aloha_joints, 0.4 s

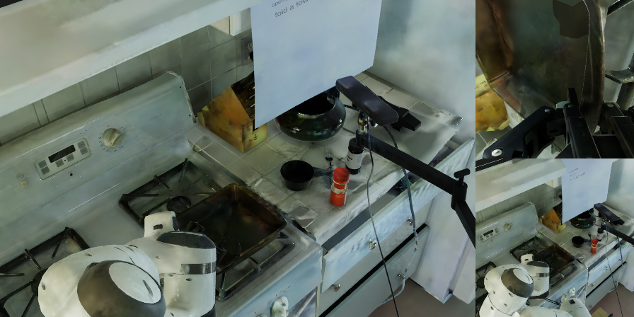R joints 69 47 -80 -150 -36 186 32, 495 -191 81, 32 -65 -69, -2 72 -69, 19. Camera -201 274 1095, 57 -49 -66, -66 -75 -1
[1.207, 0.815, -1.396, -2.624, -0.625, 3.243, 0.563, 0.21]

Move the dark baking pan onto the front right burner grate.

[1.178, 1.040, -1.336, -2.636, -0.563, 3.419, 0.659, 0.00]
